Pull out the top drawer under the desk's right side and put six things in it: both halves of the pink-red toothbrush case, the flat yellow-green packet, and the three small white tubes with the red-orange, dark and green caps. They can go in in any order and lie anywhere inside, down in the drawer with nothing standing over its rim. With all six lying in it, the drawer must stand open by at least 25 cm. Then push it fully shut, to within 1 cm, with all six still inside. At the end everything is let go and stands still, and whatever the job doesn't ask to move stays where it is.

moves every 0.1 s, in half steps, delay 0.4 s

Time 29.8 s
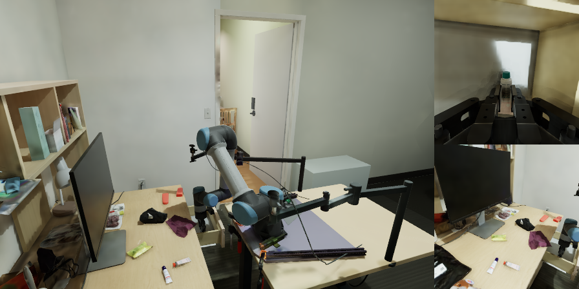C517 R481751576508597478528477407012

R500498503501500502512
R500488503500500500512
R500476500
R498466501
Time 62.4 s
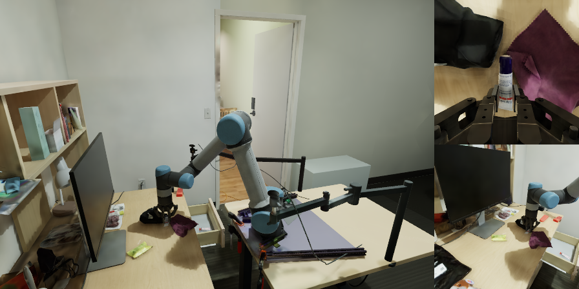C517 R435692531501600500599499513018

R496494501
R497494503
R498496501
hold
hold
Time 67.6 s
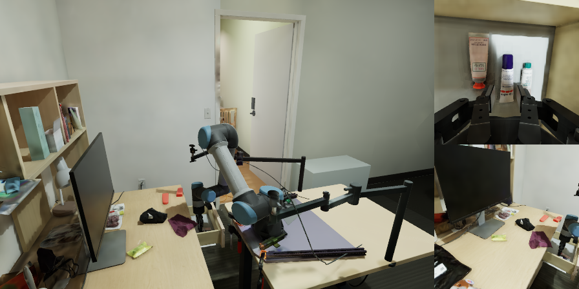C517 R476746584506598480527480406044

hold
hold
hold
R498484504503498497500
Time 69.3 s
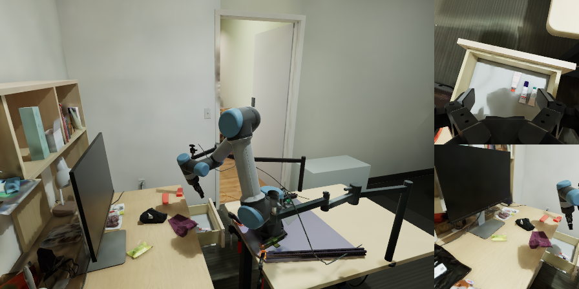C517 R477684592528591531548514414085

R484502490498498501500
R441504463495492507500
R380506418489482512500
R325508364483474517500
R294508307480468519500
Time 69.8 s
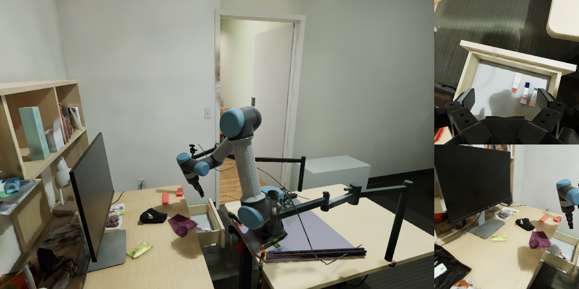C517 R476684592528591531549514414085

R288508255475464520500
R365506327482476512500
R380504304479476509500
R390502269478474508500
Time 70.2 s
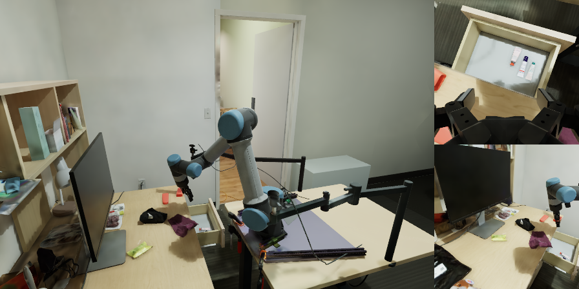C517 R450685571516595526559512420085

R403502292481476508500
R431502297481478505500
R449500301481480502500
R448498261478476502500
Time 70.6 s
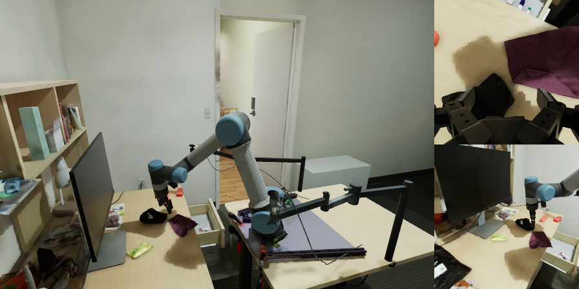C517 R424685532504599515571507430085

R477500343486486501500
R491500430493494501500
R498502481
hold
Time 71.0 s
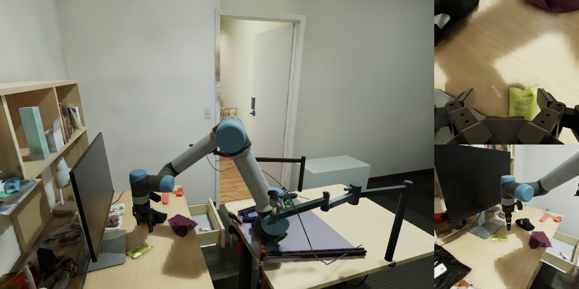C517 R413685494500600503580501441085

hold
hold
hold
hold
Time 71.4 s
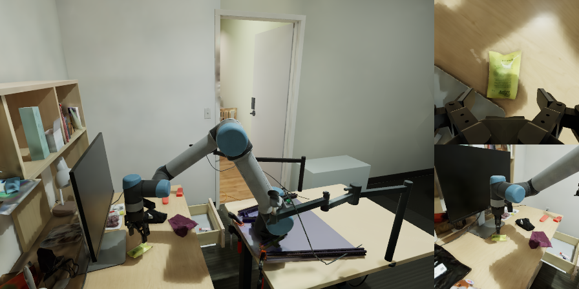C517 R412685485500600500582500443085

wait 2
R498534504500504500500
R496596511500512500500
R499622514502516499500
R503584510502512499500
R504528505
R504502502
hold
R503500503
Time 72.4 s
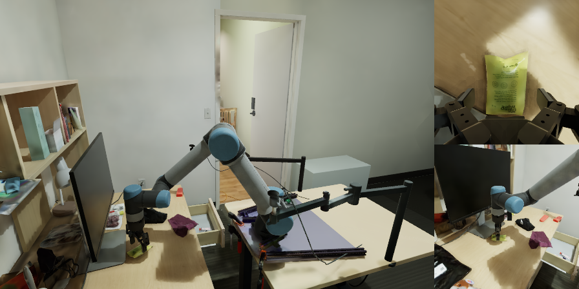C517 R411701486500600500578500437085

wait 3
R501498502500500500460
R501498502500500500460
R500498500500500500460
R500498500500500500460
R500500500500500500460
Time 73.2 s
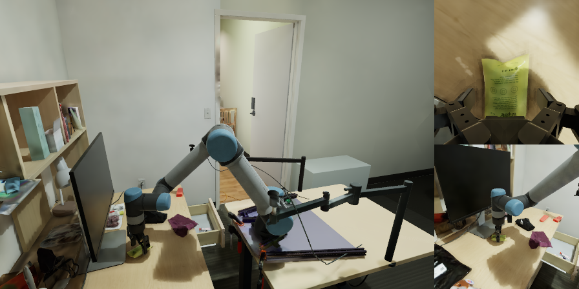C517 R412701486500600500577500437083

R500502500500500500460
R500490500500500500460
R500478500500500500460
R500466500
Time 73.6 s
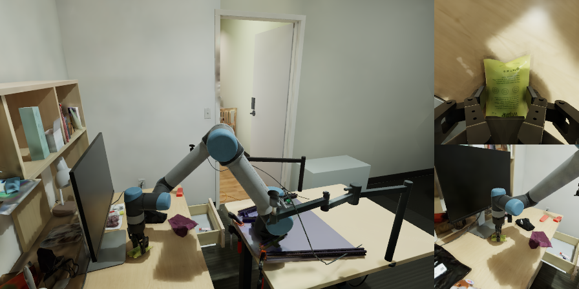C517 R411701487500600500577500437053

R497464500
R497462500
R496462501
R494464499
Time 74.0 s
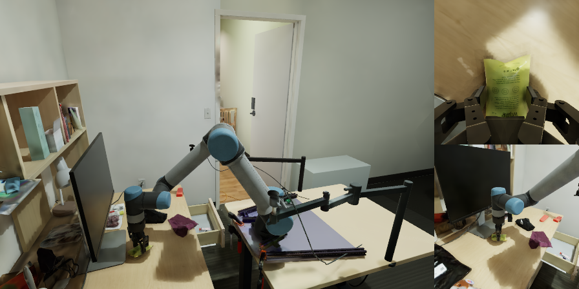C517 R412698487501600500577500437053

R494476499
R494486499
R494492499
R496494498
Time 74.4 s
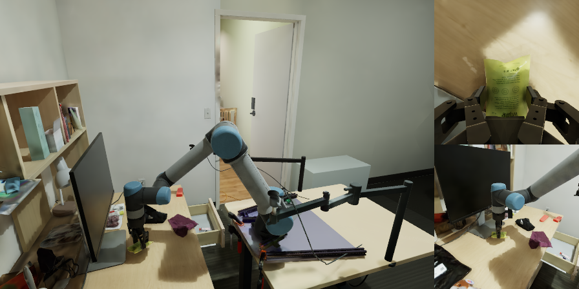C517 R412692487501600500577500437053

R497494500
R497494500
R497496500
hold
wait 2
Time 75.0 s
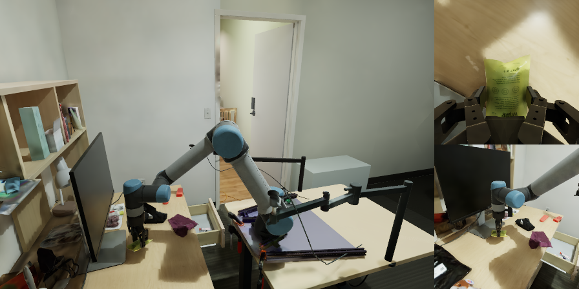C517 R412691487500600500577500437053

hold
R508498525502504499490
R535494596506512498490
R582490687513526494490
R639488759521538491490
R607492684516528492490
R642492684517530489490
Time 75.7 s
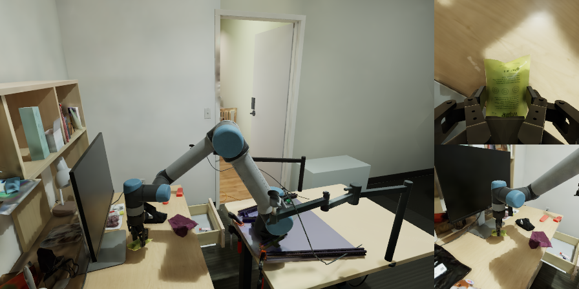C517 R413690491501600501576500435053

R682496686519534485490
R667496665515532487490
R672498630514530486490
R676500603511530485490
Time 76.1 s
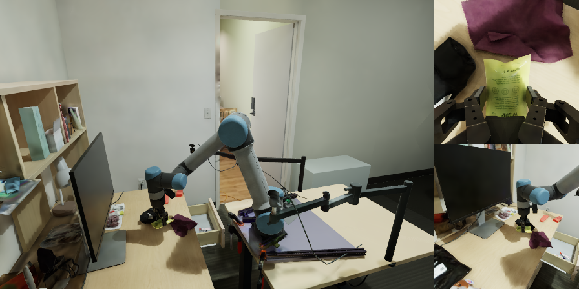C517 R432689526506599511563505423053

R714502611513534481490
R642502562508522488490
R566502523503510495490
R519502505
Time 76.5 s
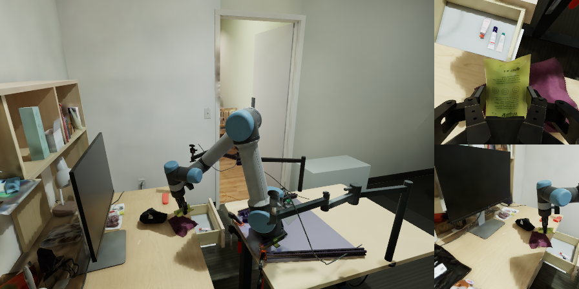C517 R467688556519596518545508411053

R504502499
R504502499
R503502497
R502504499
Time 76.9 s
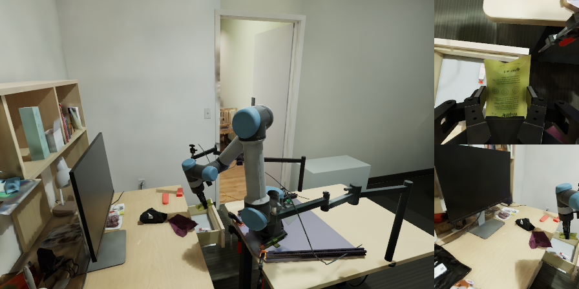C517 R484688564526595520537509407053

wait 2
R498510504
R488534517495502504490
R477570535491504508490
R467604551486508511490
R464632563486508514490
R468652568484510518490
R478664568484510518490
R488666561485510520490
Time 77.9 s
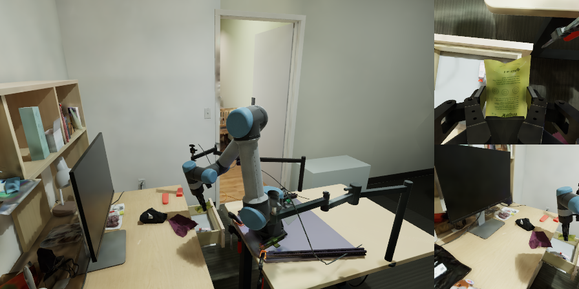C517 R482698569522596515534506406053

R498656551487508519490
R503638539490506519490
R506606526491506515490
R506568516495504509490
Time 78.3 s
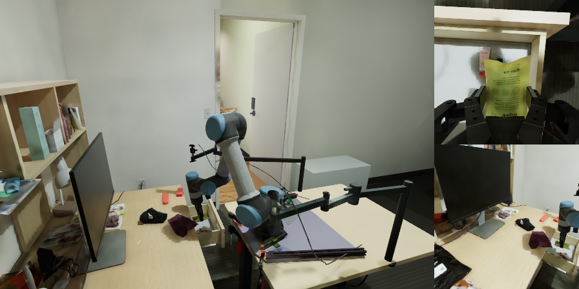C517 R477726580512599504528501404053

R504532507
R500510503
hold
hold
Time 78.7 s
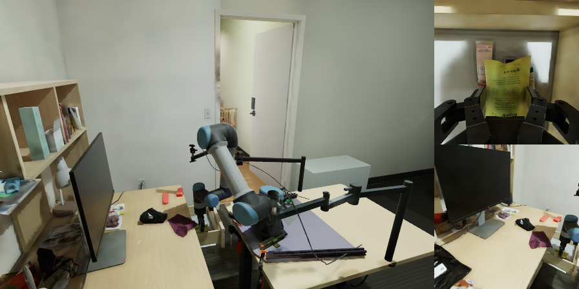C517 R478746585502600498524498403053

hold
R498502501500500500514
R498500501500500500512
R500488500500500500512
R500476500500500500506
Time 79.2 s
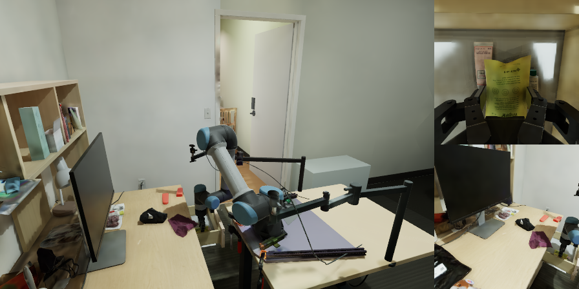C517 R478747586502600498524498403053

R500466500
R500472500
R500476500
R500486500
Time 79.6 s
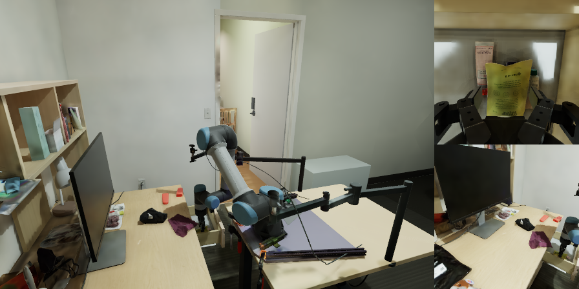C517 R478746586502600498524498403065

R500492500
hold
hold
hold
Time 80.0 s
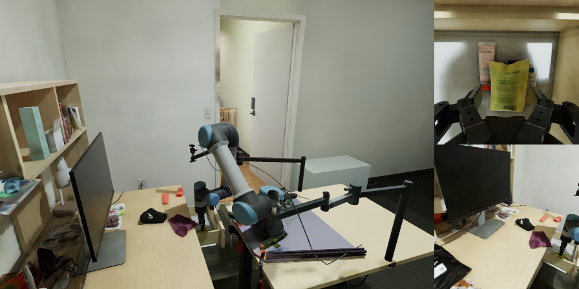C517 R478742586502600498524498403065

hold
R495484512506492498500
R481446547522474495500
R460392590542454488500
R442338615558440483500
R435308613563438479500
R442312590557448478500
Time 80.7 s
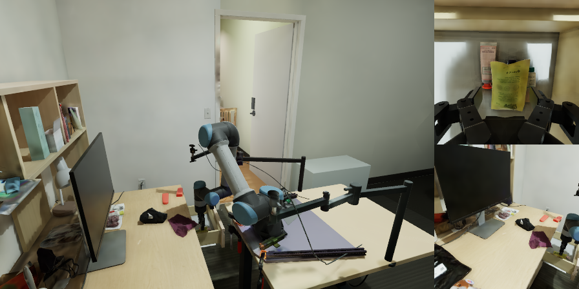C517 R477739588503600502529501404065

R460360559538466484500
R480430527519484492500
R494478508504496499500
R497498503
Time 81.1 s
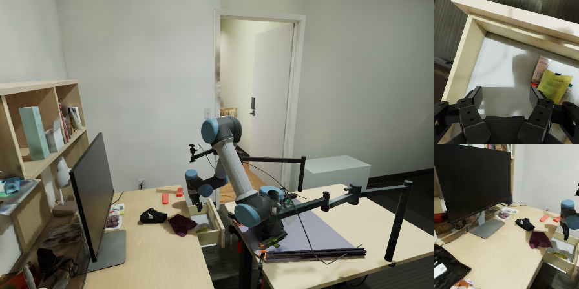C517 R467709607507592539562527427065

hold
hold
R493496501502496499500
R476492502502484496500
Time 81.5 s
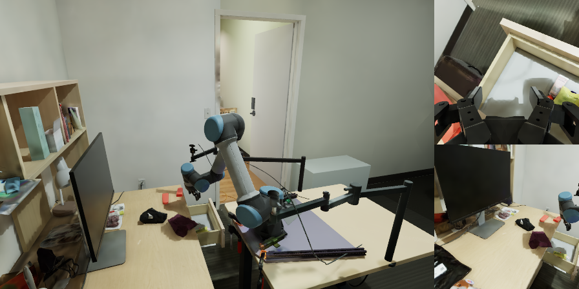C517 R465700611507588547568530433065

R449486504504470489500
R423480504504454483500
R402474501506444479500
R390470495507436476500
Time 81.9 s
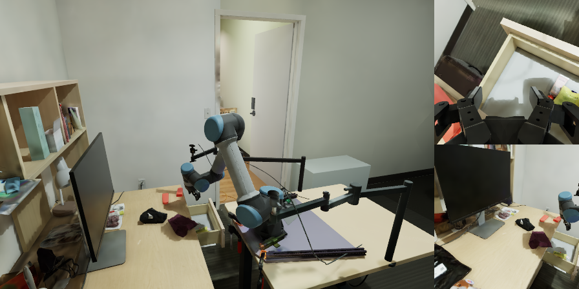C517 R464699611507588547570530435065

R382468489508432475500
R379466483510430474500
R383466477512432474500
R392468475512438474500
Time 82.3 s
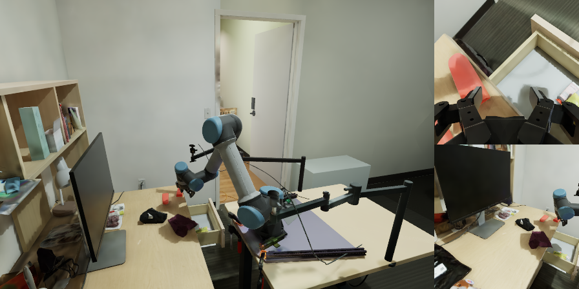C517 R448695611500586552590523462065

R409472474511448478500
R430478478509460482500
R456488484505476491500
R478498492503490495500
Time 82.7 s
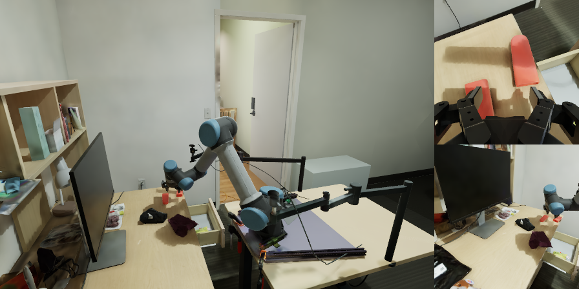C517 R427688608491582556600509504065

R495504497
R499506498
R500504500
R500504500
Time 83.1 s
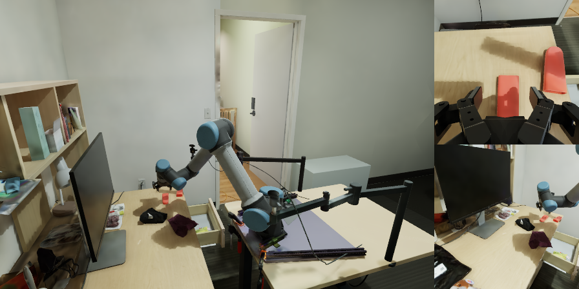C517 R417684605486581557597501522065

R500504500
hold
hold
hold
hold
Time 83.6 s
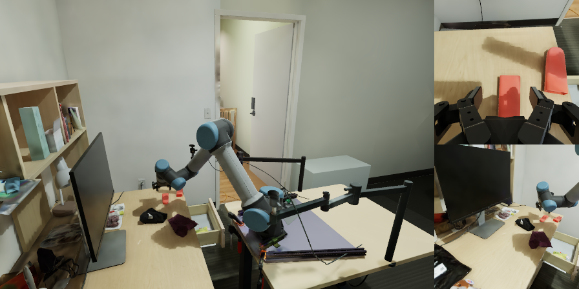C517 R417685605487581557597500522065

R503530497493500498500
R509584492481504495500
R514606491476508493500
R511572494485506497500
R504522499
hold
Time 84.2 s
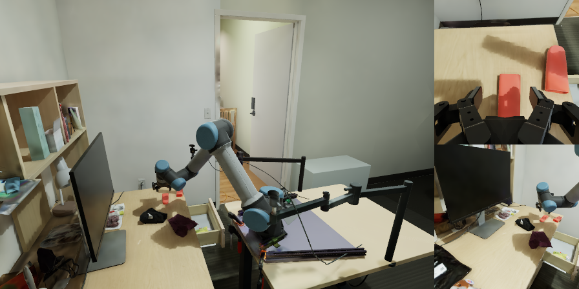C517 R418690604488583554598500522065

hold
hold
R501500502500500500460
R500500500500500500460
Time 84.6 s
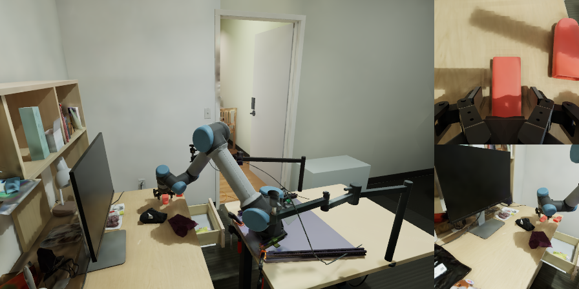C517 R419699603490587549598500520065

R500498500500500500460
R500498500500500500460
R500500500500500500463
R500498500500500500463
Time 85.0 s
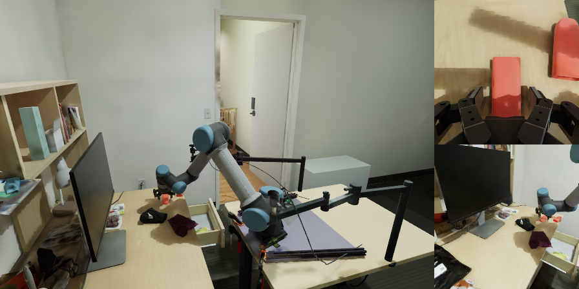C517 R419699603490587549598500520047

R500488497500500500463
R502476493
R501466492
R502464490
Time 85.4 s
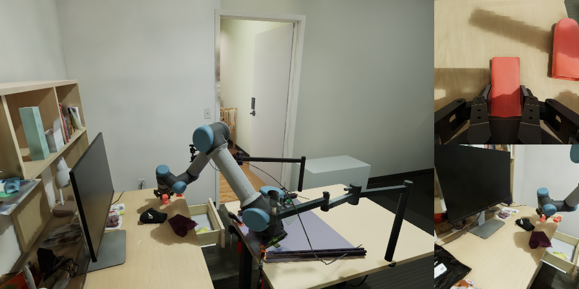C517 R419699603491587549598500520037

R502464490
R502464490
R501472492
R501484494
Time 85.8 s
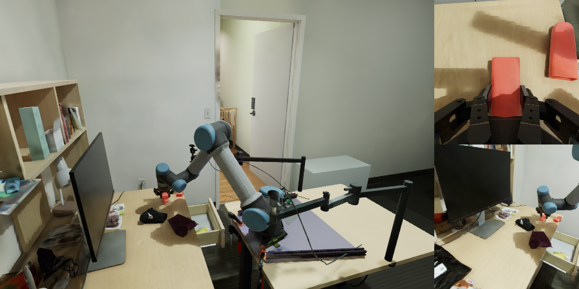C517 R419695602491587548598500520037

R500494497
hold
hold
R511498501500506500490
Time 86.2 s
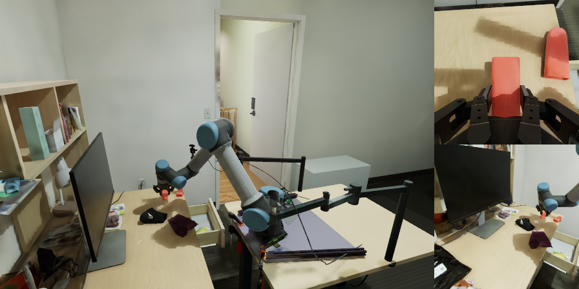C517 R419690601491587548598500520037

R542500510500520503490
R583504522499538506490
R624504530501554507490
R648504531502566509490
R661502525503572510490
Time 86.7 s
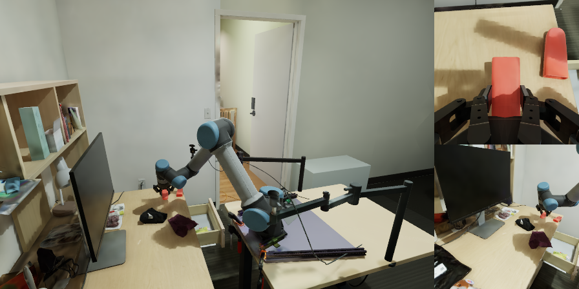C517 R421690601492587549599500516037

R660504518506572511490
R647502511508564509490
R618502504508550506490
R577500502505532506490
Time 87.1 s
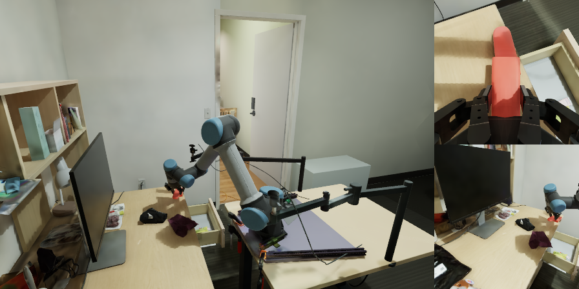C517 R446691606506587550597505478037

R534500500503516503490
R510500502
hold
hold
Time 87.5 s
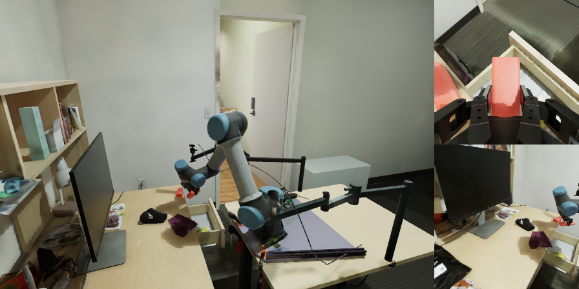C517 R468691607519585549585511448037

hold
R501516504497504503490
R503560510491518508490
R511620517481536515490
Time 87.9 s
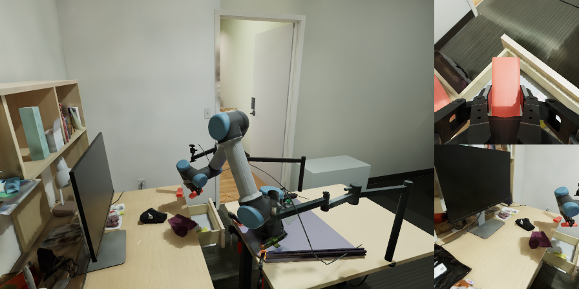C517 R469691607520585549583512446037

R520672518471556521490
R527702511465568524490
R534708500464574522490
R536696491468572518490
R534658485475562513490
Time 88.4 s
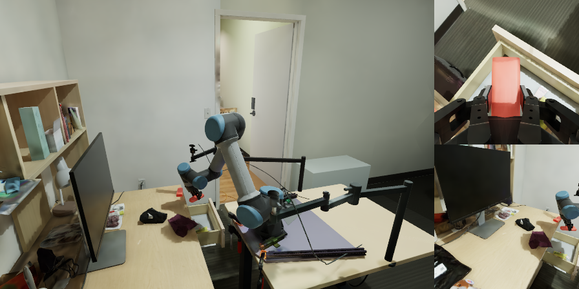C517 R471708609521591537571512431037

R523604487482542507490
R511548494491518502490
R502514499
R500504500
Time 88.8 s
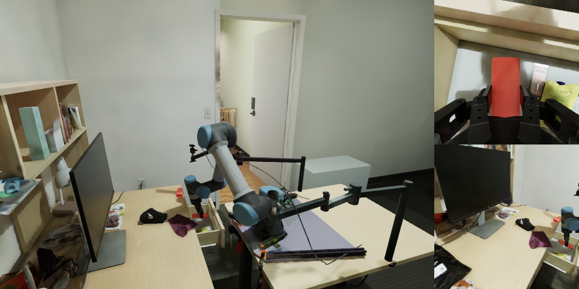C517 R477743608519598508533501406037

R500504500
R500504500
hold
hold
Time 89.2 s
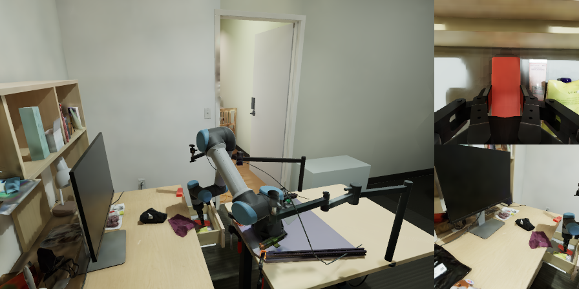C517 R478748608519598503525498403037

hold
R500502500498500501514
R500502500498500501512
R500490500500500500512
R500476500500500500506
R500466500
R500470500500500500520
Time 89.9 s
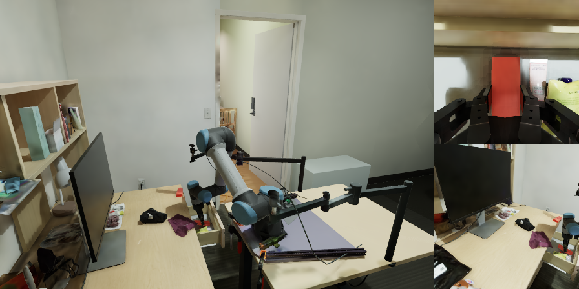C517 R478748608518598503525498403043

R500476500500500500520
R500484500501500502518
R500490500501500502505
R500494500
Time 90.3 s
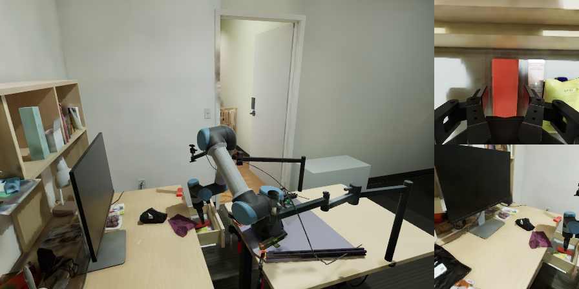C517 R478745608518598503525498403051

R498494501
R498494501
R498494501
R498496501
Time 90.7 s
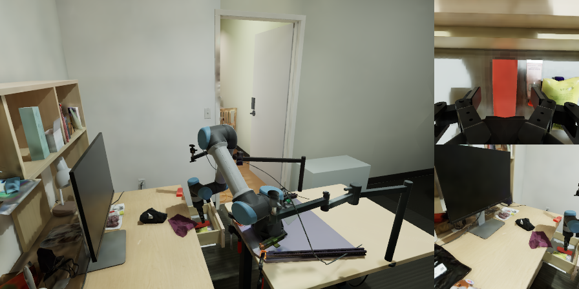C517 R479743607518598503525498403069

hold
hold
hold
R489476506506492498500
R467416522523468497500
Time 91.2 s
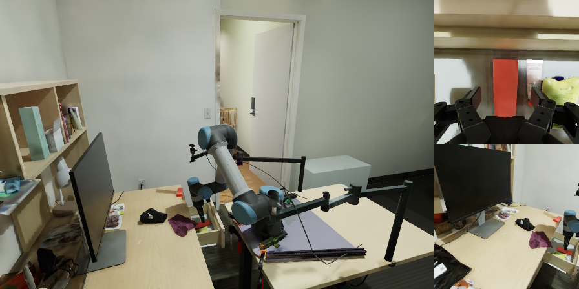C517 R478743608518598503525498403069

R438338535544442490500
R421282534557428487500
R424276518555434485500
R449332504541454490500
R476416499521478493500
R494480499506496498500
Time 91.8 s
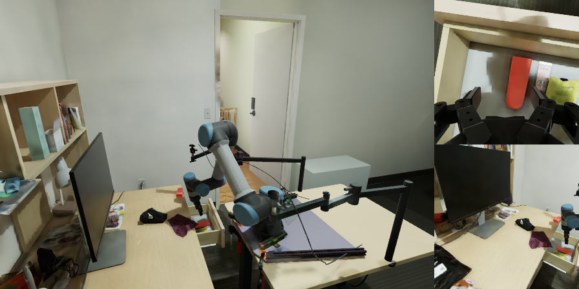C517 R470719613518594529552516416069

hold
hold
hold
R497500503500496500500
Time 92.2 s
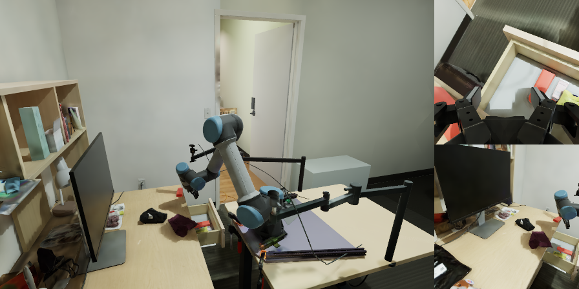C517 R463698613515586549568527432069

R490496503499490498500
R479492507498480494500
R472486510497470490500
R463480512497460487500
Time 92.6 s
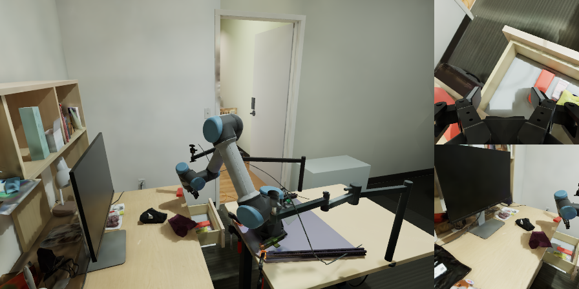C517 R463698613515586549568527432069

R456476513497454487500
R450472515499450486500
R447468515500446484500
R446466516500446482500
